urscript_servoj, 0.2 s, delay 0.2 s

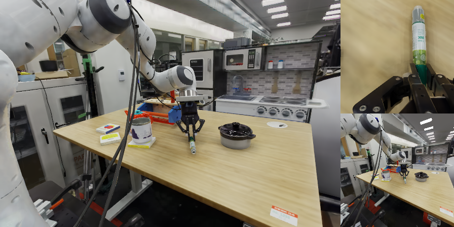R joints 13 56 -19 -75 -3 102 -34, 602 -89 15, -48 -31 -82, -53 85 0, 18. Camera -20 -415 348, 79 55 -29, 55 -83 -6
servoj([0.2199, 0.9748, -0.3301, -1.3152, -0.0585, 1.7721, -0.5941])
rq_move(202)

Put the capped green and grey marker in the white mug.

servoj([0.2318, 0.8963, -0.3388, -1.3490, -0.0731, 1.7286, -0.6028])
rq_move(255)
